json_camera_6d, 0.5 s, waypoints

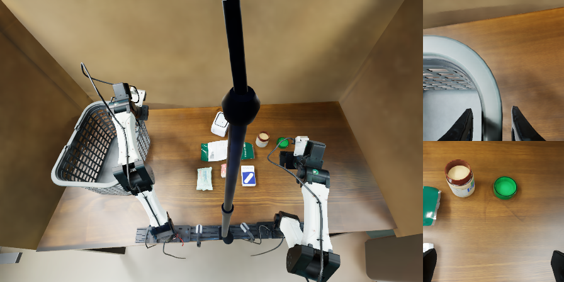R 356 64 863, 9 -21 97, 100 0 -9, 102. L -329 -130 928, -4 -8 100, 99 11 5, 30. Camera 993, -2 -53 -85
{"right": {"position": [0.356, 0.064, 0.863], "rotation": [-0.015, -0.978, -0.207, 0.996, 0.004, -0.088], "gripper": 0.102}, "left": {"position": [-0.329, -0.130, 0.928], "rotation": [0.109, -0.991, -0.079, 0.993, 0.106, 0.046], "gripper": 0.030}}

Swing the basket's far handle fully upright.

{"right": {"position": [0.356, 0.064, 0.862], "rotation": [-0.016, -0.978, -0.207, 0.996, 0.003, -0.089], "gripper": 0.102}, "left": {"position": [-0.329, -0.131, 0.925], "rotation": [0.110, -0.990, -0.086, 0.993, 0.106, 0.049], "gripper": 0.025}}
